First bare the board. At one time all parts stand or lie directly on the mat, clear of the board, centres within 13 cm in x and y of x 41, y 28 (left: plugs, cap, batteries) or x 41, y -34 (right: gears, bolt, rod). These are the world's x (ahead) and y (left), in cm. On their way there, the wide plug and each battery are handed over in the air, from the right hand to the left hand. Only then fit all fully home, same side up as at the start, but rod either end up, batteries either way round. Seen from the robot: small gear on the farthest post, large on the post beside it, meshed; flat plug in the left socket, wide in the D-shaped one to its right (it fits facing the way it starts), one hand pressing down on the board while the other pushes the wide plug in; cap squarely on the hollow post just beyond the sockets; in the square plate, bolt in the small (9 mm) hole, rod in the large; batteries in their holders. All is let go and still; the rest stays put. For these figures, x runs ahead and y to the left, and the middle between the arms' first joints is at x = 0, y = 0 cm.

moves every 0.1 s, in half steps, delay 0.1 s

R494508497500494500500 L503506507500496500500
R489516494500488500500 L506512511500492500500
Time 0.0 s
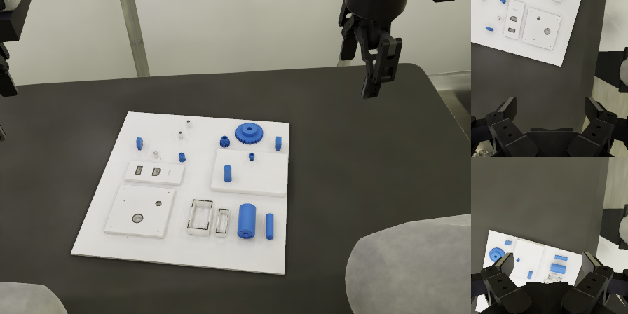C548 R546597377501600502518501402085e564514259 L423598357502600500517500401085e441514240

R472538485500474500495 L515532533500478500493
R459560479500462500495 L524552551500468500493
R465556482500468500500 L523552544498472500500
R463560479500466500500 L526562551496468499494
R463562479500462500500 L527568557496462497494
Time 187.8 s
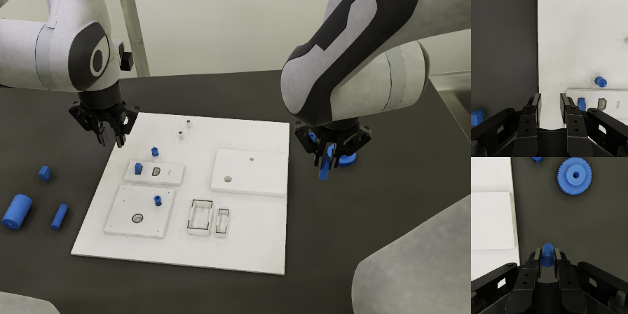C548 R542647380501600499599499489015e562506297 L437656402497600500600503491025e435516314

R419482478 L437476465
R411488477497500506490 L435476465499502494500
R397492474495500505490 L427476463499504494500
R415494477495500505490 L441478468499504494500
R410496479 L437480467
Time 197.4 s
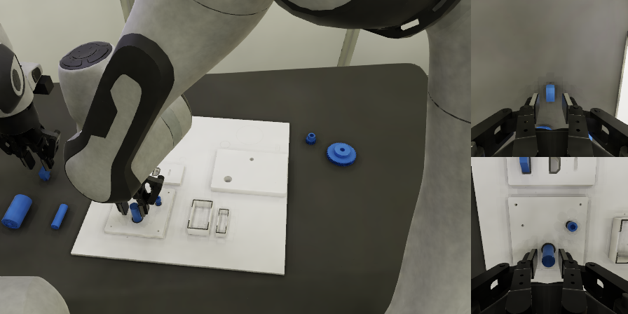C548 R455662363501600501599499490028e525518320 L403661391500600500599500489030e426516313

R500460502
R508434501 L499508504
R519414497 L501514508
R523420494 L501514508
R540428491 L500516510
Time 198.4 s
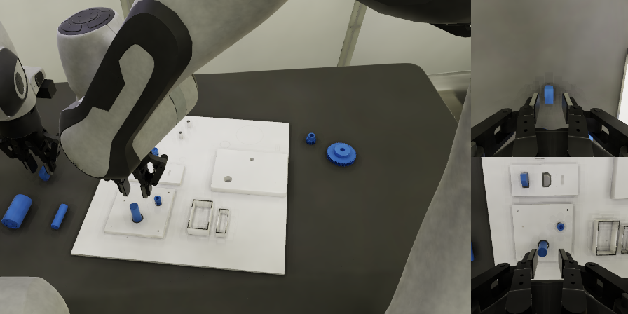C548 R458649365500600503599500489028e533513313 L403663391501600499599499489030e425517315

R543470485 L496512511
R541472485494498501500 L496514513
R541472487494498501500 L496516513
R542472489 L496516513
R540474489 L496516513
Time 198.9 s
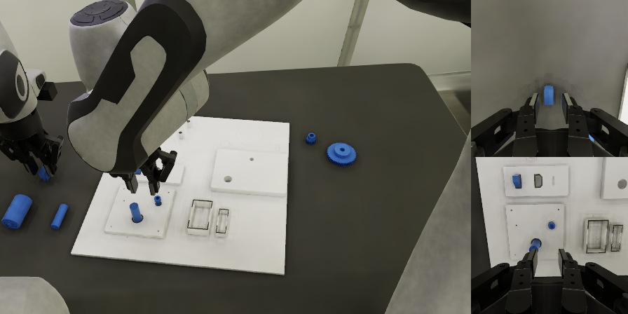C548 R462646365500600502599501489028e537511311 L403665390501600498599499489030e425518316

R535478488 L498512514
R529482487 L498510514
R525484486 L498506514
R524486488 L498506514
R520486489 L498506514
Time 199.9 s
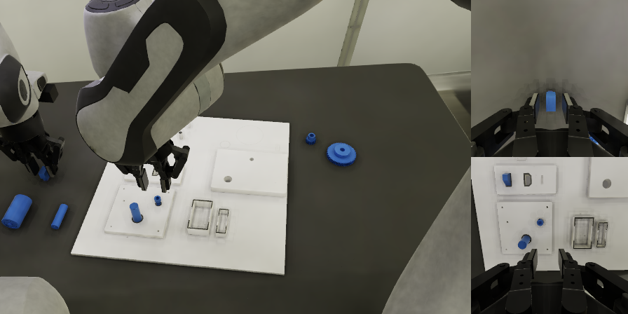C548 R467643363500600500599500490028e541509307 L403667392500600500599500489030e425519317

R496504501
R497504504
R497504504
R497504504
R496504501
R496504501
R496504501
R496504501
R495502503
R495500503
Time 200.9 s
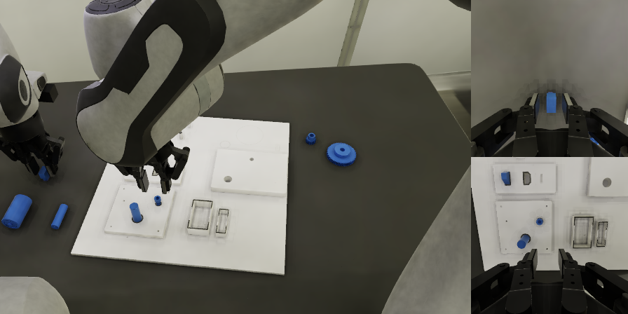C548 R467643363500600500599500490028e541509307 L403667392500600500599500490030e425519318

R495500503
R495500503
hold
hold
hold
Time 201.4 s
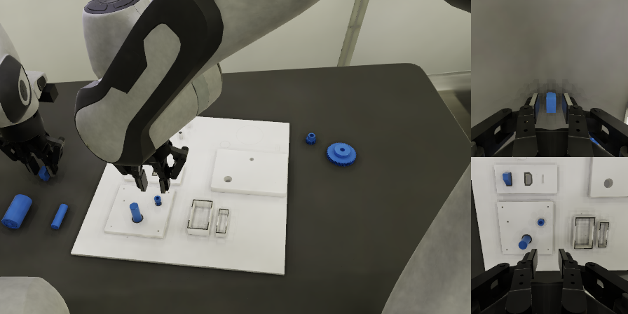C548 R466644363500600500599500490028e541509308 L403667392500600500599500490030e425519318

hold
hold
R507500505 L500498500500500500470
R512500512 L500498500500500500470
R533502534 L500498500500500500474
R554502554 L500498500500500500484
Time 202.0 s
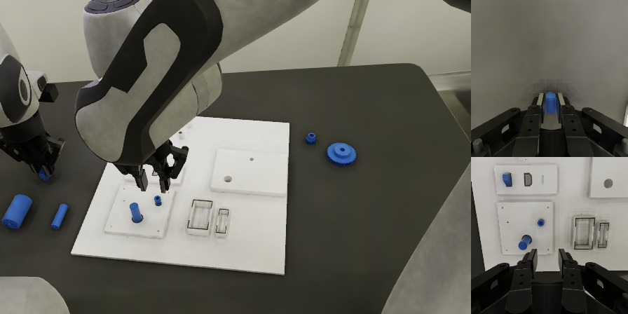C548 R467644364500600500599500489028e541509308 L403667392500600500599500489014e425519318

R548502549 L500498498500500500488
R558504554500498500492 L500498498500500500488
R560506555500496500492 L500498498500500500488
R567506560500496500495
R553506546
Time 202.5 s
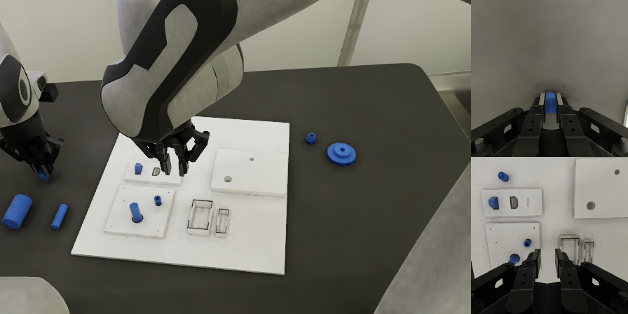C548 R476644374500600500599500489020e542509310 L403667392500600500599500489012e425519318

R555506548 L500488498
R556506552 L500476498
R563506561 L500466498
R548504549 L501470494
R550504553502498502492 L504454490
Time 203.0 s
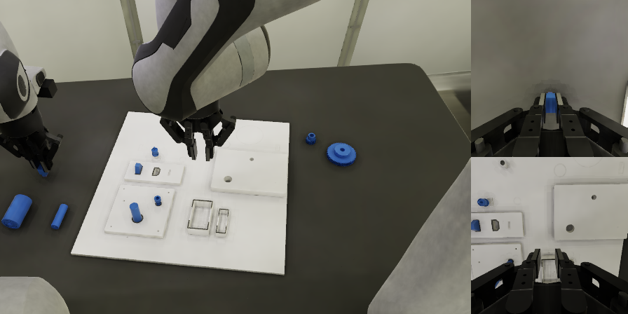C548 R487645384501600499599499489020e544510312 L402664393500600501599500489012e425518316

R551506557502496502492 L508442489
R558506567502496502494 L510428488
R546506552 L510440488
R547506557 L531448483494500499490
R549506559 L554456481492500499490
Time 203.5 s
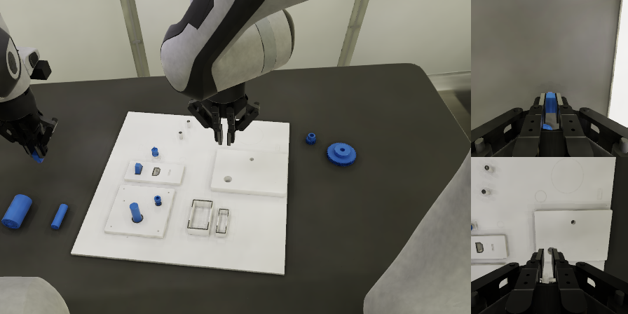C548 R497645394500600500599499489012e545510316 L403654394501600502599500489012e427514309

R558506567 L572460480492498499490
R546506552 L560470484494498499490
R549506555500498500492 L568482483494496499490
R551506557500498500492 L574492480492496499490
R558506567500498500495 L589498479492494499490
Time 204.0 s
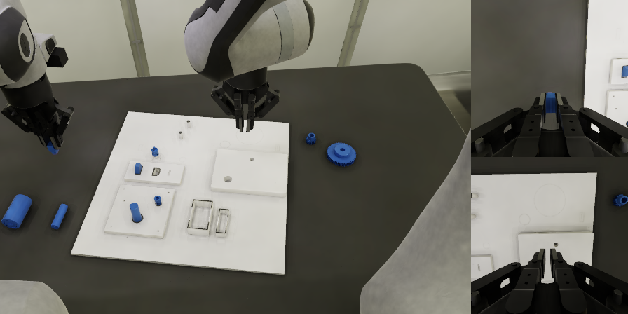C548 R507646404500600500599500489006e545512320 L414647393502600499599498487012e430512303

R546504552 L572500482492494499490
R541516546 L574500482492494499490
R536526541 L576500483492494497490
R538534541498496502490 L586500482492494497490
R528528535 L568498483494494499490
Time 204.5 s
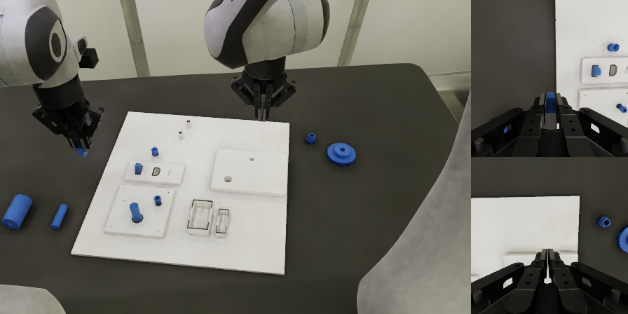C548 R515648413500600500599500488003e545514326 L429647391504600496599495487012e433511302

R522534528 L572498484494494499490
R511538520 L576498483494494499490
R506542515 L586498482492494499490
R504532511 L567498485492496499490
R502534511 L571502486492496499490
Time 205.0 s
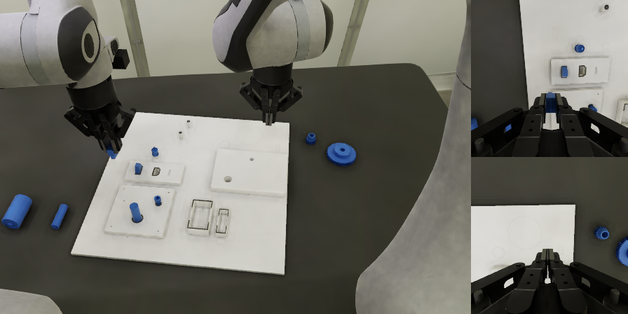C548 R519655417500600499599500489002e544517332 L444647390506600494599493487012e436511302

R502536511 L575506490492494499490
R501536508 L576508493492494499490
R501544508 L565524501494494499490
R501552508 L549540510494494499490
R499544508 L529550519494494499490
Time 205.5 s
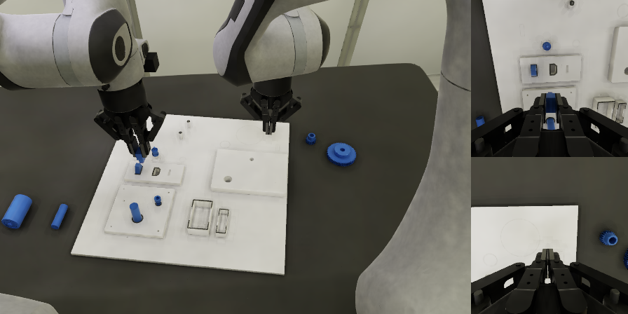C548 R519662417501600499599499489002e542520336 L457648388507599492599492487012e439511303

R499534508 L516556525496494499490
R499522508 L509556528498494500490
R499512508 L507554528498494502490
R499506508 L507552528
R499504508 L507548528
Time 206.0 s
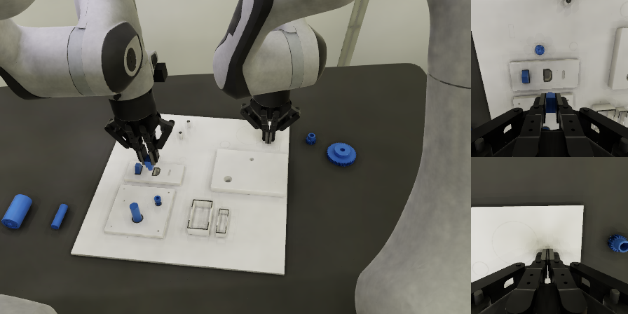C548 R519668417501600499599499489002e540523340 L459655389508599490599491488012e439514309

R499504508 L505542527
R499504508 L504538523
R499504508 L503536521
R499504508 L503528519
R499504508 L501526516
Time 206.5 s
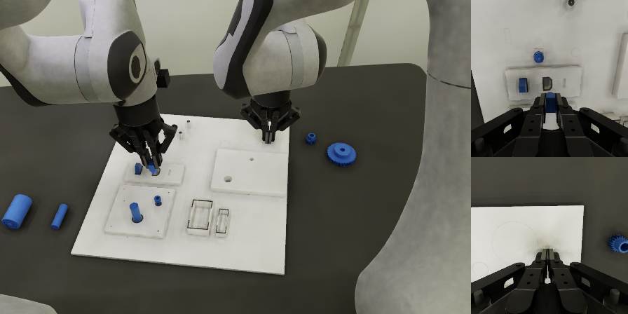C548 R519668417501600499599499489002e540523340 L460659391509599490599490488012e439516314

R499504508 L501524516
R499504508 L502524514
R499504508 L500526514
R499504508 L500526514
R499504508 L500526514
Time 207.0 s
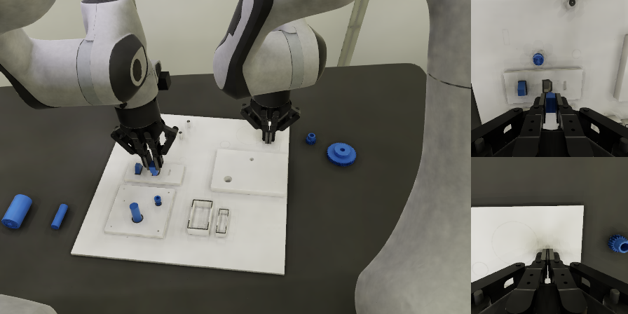C548 R519668417501600499599499489002e540523340 L460661391509599490599490489012e439517315

R499504508 L500524514
R499504508 L500522514
R499504508 L500520514
R499504508 L500518514
R499504508 L498516512
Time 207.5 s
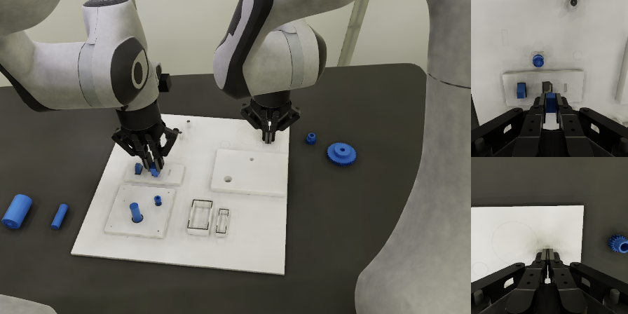C548 R519668417501600499599499489002e540523340 L460662391509599490599490489012e439518316

R499504508 L499512508
R499504508 L497506506
R499504508 L498506502
R499504508 L496506501
R499504508 L496506499
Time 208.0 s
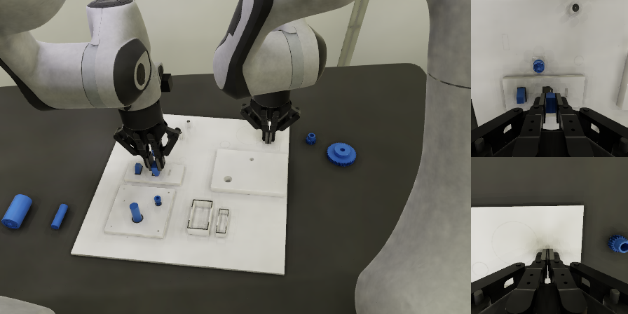C548 R519668417501600499599499489002e540523340 L461663393508599490599491490012e440519318

R499504508 L496506499
R499504508 L496506499
R499506508 L496506499
R499506508 L498506500
R499506508 L498506498
R499506508 L498506498
R499506508 L498506498
R499506508 L498506498
R499506508 L498506498
R499506508 L498506498
R499530508 L498506498
R499532508 L498506498
R499534508 L498506498
R499532508 L498506498
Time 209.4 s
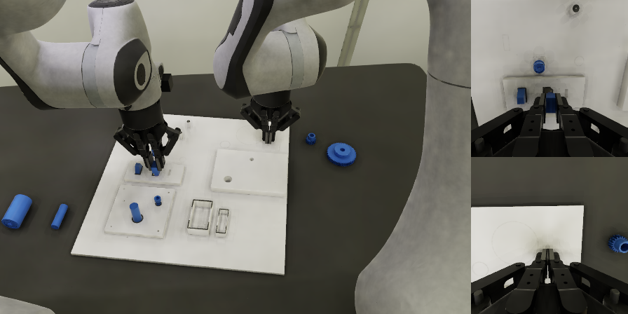C548 R519668417500600499599499489002e540523340 L460663393508599490599492490012e440519318

R499532508 L498506498
R499530508 L498506498
R499530508 L498506498
R499528508 L498506498
R499528508 L498506498
R499526508 L498506498
R499526508 L498506498
R499524508 L498506498
R499524508 L498506498
R499522508 L498506498
R499522508 L498506498
R499522508 L498506498
R499522508 L492506499504500499490
R499522508 L488506500508500499490
R499522508 L482504499508500499490
R499520508 L481502495
R499520508 L485500495
R499520508 L486498500
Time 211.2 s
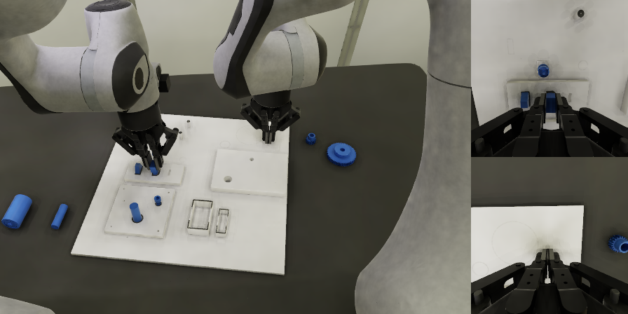C548 R519668417500600499599500489002e540523340 L459664394508599493599492491012e440519318

R499520508 L487496504
R499520508 L486496508
R499520508 L486496508
R499520508 L486496508
R499522508 L486496508
R499522508 L486494508
R499522508 L486492508
R499522508 L486492508
R499522508 L500500500500500500490
R499522508
R499522508
R499524508
R499524508
R499524508
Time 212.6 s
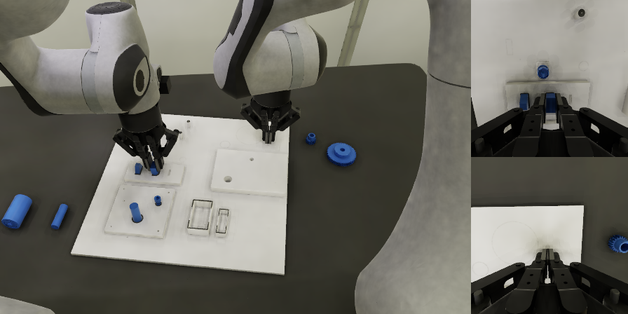C548 R519668417500600499599500489002e540523340 L459665394508599493599492491012e440519319

R499524508
R499526508
R499526508
R499526508
R499526508
R499528508
R499528508 L500500498504500503490
R499528508 L502502498507500505490
R499528508 L503504496511500508490
R499530508 L503506496515500509490
R499530508 L503504496517500509490
R499530508 L503502496517500509490
R499530508 L503500496511500506490
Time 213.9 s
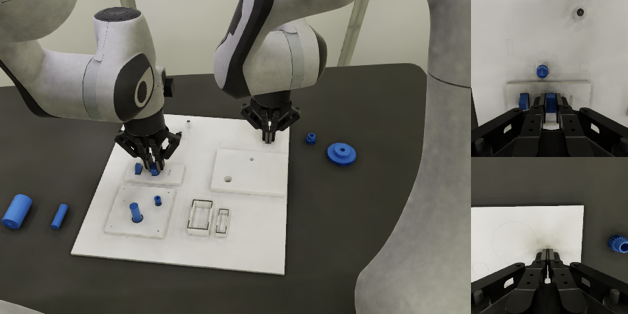C548 R519668417500600499599500489002e540523340 L460666394502600499599497490012e442519318

R499530508 L503498496508500503490
R499530508 L502496498
R499530508 L502496498
R499530508 L502496498
R499530508 L502494498
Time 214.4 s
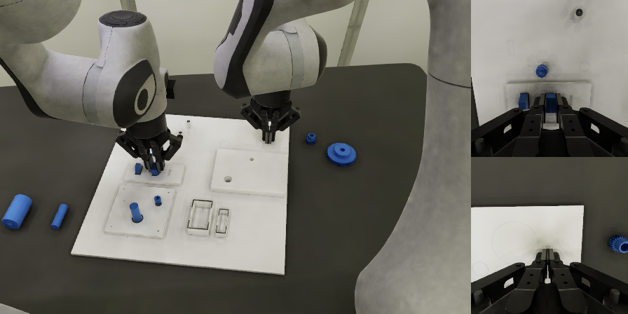C548 R519668417500600499599500489002e540523340 L460666394500600501599500490012e443519317

R499530508 L502494498
R499530508 L502494498
R499530508 L500500500500500500490
R499530508
R499530508
R499532508
R499532508
R499530508
R499530508
R499530508
R499530508
R499530508
R499530508
R499528508
R499528508 L500500500500500500514
R499528508 L500500500500500500513
R499528508 L500500500500500500512
R499528508
R499528508 L507480495
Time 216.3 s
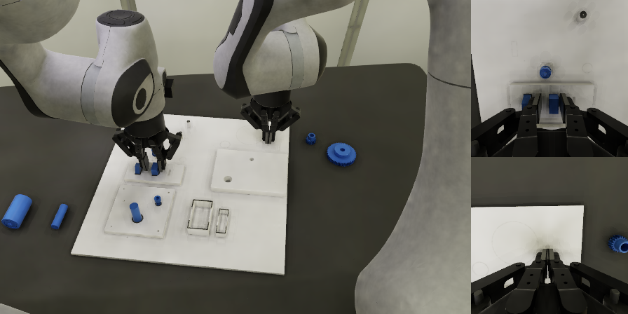C548 R519668417500600499599500489002e540523340 L459666394500600502600500490024e443519317

R499528508 L509460495
R499510508 L502426490
R499490508 L493396483
R513476504504498501514 L468404462
R531462499504498501506 L443424444
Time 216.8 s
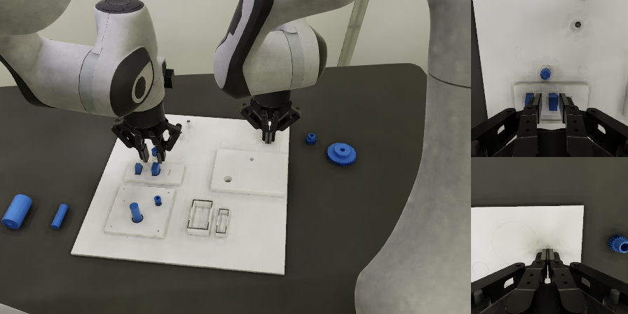C548 R519668417500600499599500489003e541523340 L459659396500600503600501490024e442516313

R546448494 L421450426
R544450491 L433472428494500499500
R561456478500496500515 L434484424494500497505
R577466466500496500515 L436486424494502497505
R592472459500494500511 L430488421494502497500
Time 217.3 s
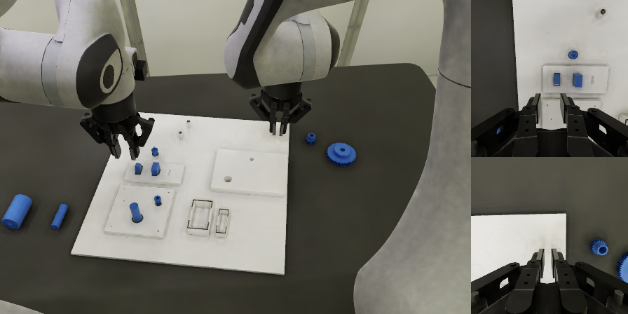C548 R525664419500600501599500488015e543521338 L447652390498600502600502491027e438511303

R580478461 L441486431
R581476463502496500514 L439486431
R579476465502496500514 L437486430
R585476464504496501511 L432486425
R572478468 L444486436
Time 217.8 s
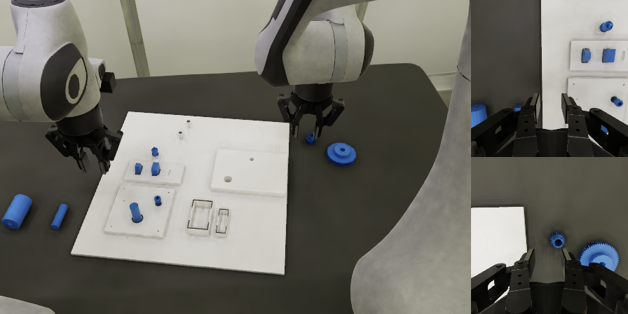C548 R541662415500600499599500488035e549518334 L433652381498600500600502490029e435509297

R572486468504496501511 L442494435
R572496468504496501511 L440502435
R572502468504496501508 L438508435
R553500473 L454506446
R534508479 L473518457
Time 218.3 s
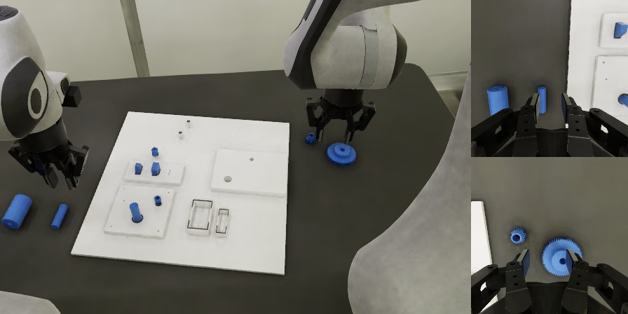C548 R555663411501600500599499489047e553516333 L420653372499600499600501491029e433508293

R515512484 L487526467
R506516487 L495532473
R504520489 L494536475
R503518492 L495532479
R503514494 L497530483
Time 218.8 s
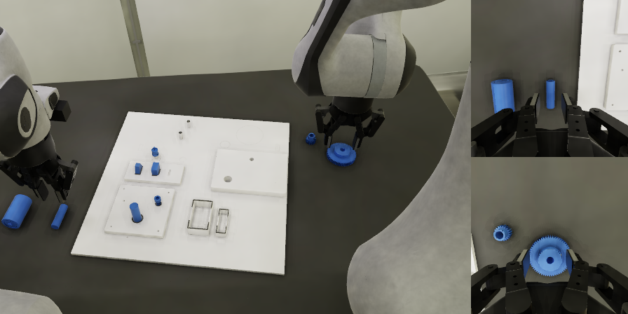C548 R558665409500600500599500489047e554517334 L417657368498600501599502490029e432509294

R503508496 L500526488
R503502496 L500526488
L502526488
L502526488
R501500496 L502524490
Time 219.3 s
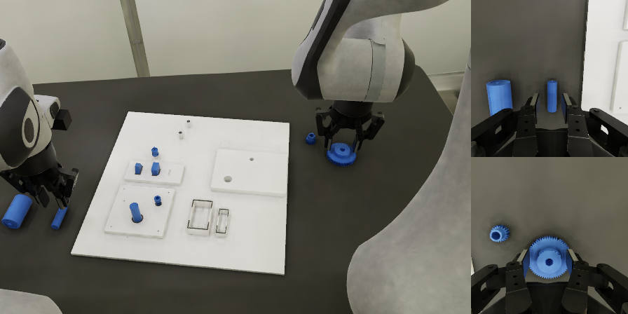C548 R558667409500600500599500489047e554517335 L416662368498600501599502490029e431510299

R499500494 L504516490
R499498496 L504510490
R499498496 L505506493
R500496498 L505504493
R500496500 L505502493
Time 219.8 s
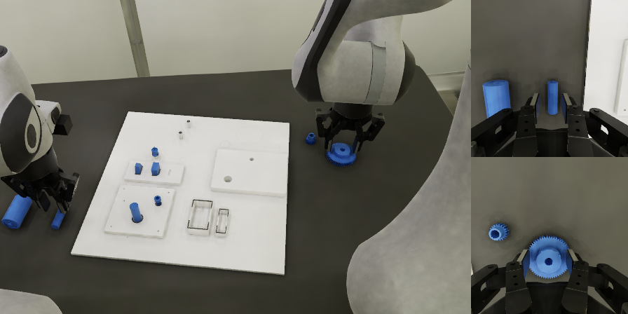C548 R558667409500600501600500490047e554517335 L416664367499600500599501490029e431511301

R500496500 L505502493
R500496500 L503502494
R500496500 L503502494
R500496500 L501502496
hold
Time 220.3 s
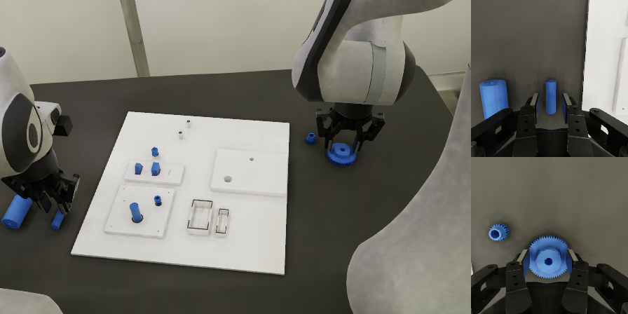C548 R558667409500600501600500490047e554517335 L417664367500600500599500490029e431511301

hold
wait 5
R501494496 L500506500
R501490492 L500512500
R500486490 L500516498
R502494490 L500520498
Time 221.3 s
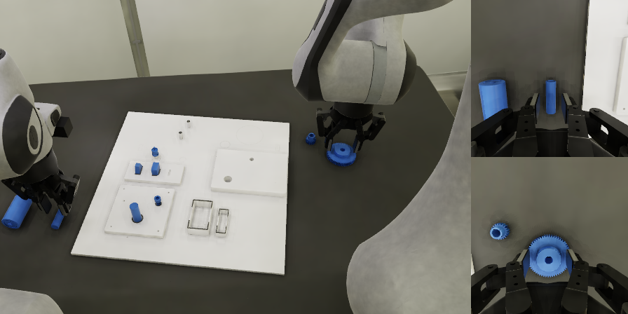C548 R558666409500600502600500490047e554517334 L417665367500600501599500490029e431511302

R501502492 L500522498
R503510494 L500522500
R503510496 L500516502
R502508500 L498510502
R502508502 L497504504
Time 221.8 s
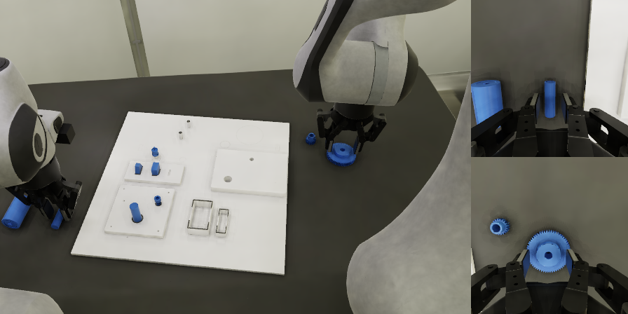C548 R558666407500600501599501490047e555516333 L417668366500600500599500490029e431512305

R502506502 L497500506
R502506502 L499500506
R502506502 L499500506
R502506502 L499500506
R502506502 L499500506
R502506502
R502506502
R501506504
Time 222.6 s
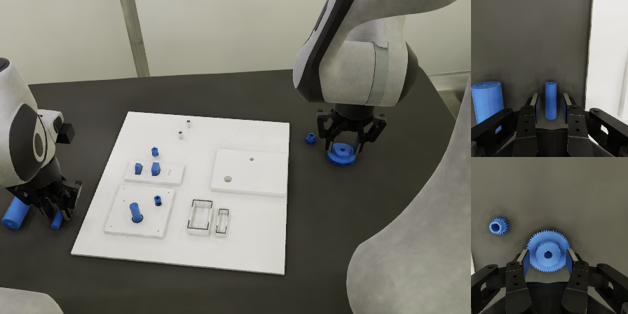C548 R558666407500600501599501490047e555516333 L417668367500600501599500490029e431512306

R501504504
R501502506
R499500506
R499498506
R499498504
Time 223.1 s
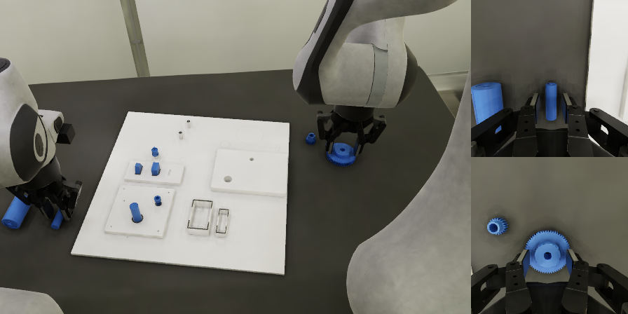C548 R559667407500600501600500490047e554517334 L417669367500600500599500490029e431513306

hold
hold
hold
hold
R500500500500500500460
R500500500500500500460
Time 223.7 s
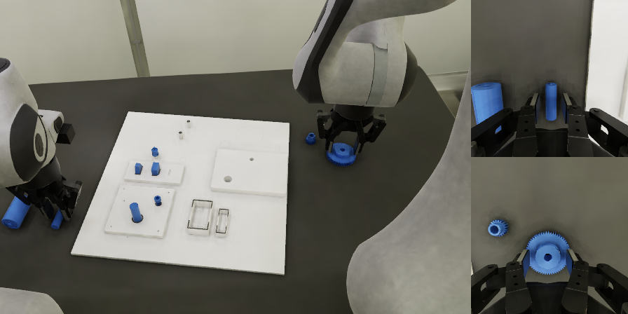C548 R559667407500600501600500490045e554517334 L417669367500600500599500490029e431513306

R500500500500500500460
R500500500500500500466
R500500498500500500469
R500500498500500500469
R500480498500500500469
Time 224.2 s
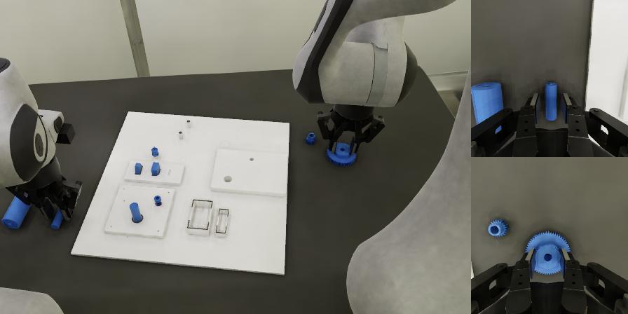C548 R558667408500600502600500490031e554516333 L417669367500600500599500490029e431513306

R500460498
R484424499
R466390498
R438396497502500502490
R416414494
R404440490
